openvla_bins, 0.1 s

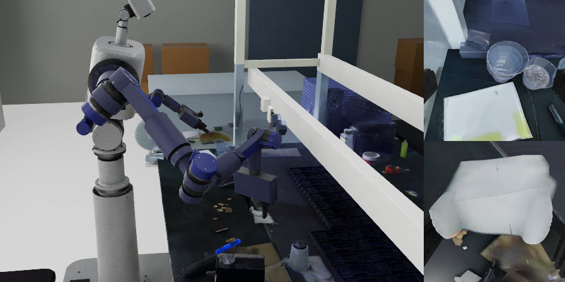R 153 242 1629, 7 92 39, 77 20 -60, 60. L -33 -63 2325, 78 55 30, 13 32 -94, 82. Camera 869, 0 -94 -34

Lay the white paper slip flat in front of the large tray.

131 127 128 129 130 128 152 128 128 128 128 128 128 252
